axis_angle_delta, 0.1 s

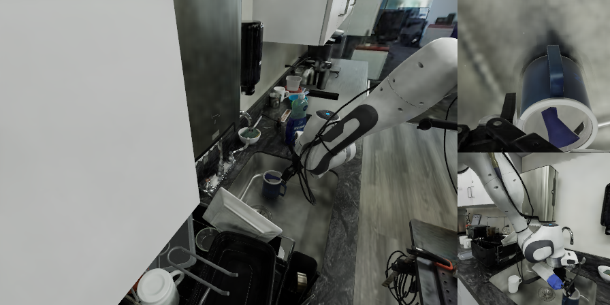R 630 -273 8, 24 -10 -97, 31 95 -2, 88. Camera 500 473 667, 40 -70 -59, -87 -49 -2

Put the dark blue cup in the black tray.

position: 1.0 -0.4 0.3; rotation: 0.38 -0.87 0.31 1.3
